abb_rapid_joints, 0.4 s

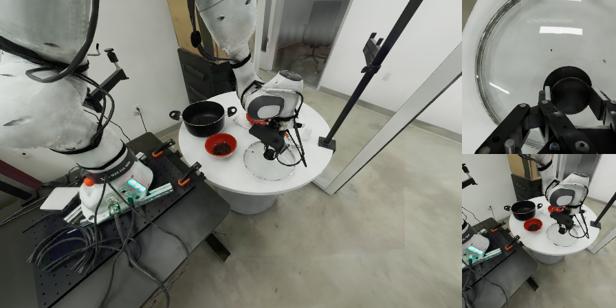R joints -24 37 -4 -121 7 158 -30, 497 -267 71, 0 1 -100, 6 100 1, 46. Camera 53 -462 595, 46 47 -76, 69 -73 -3
MoveAbsJ [-23.5,37.3,-4.3,-120.7,6.8,158.1,-30.0], vmax, fine, tool0;
g_MoveTo 45.6;

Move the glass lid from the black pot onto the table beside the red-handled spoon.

MoveAbsJ [-23.9,40.7,-4.1,-118.8,6.9,160.0,-30.3], vmax, fine, tool0;
g_MoveTo 4.9;
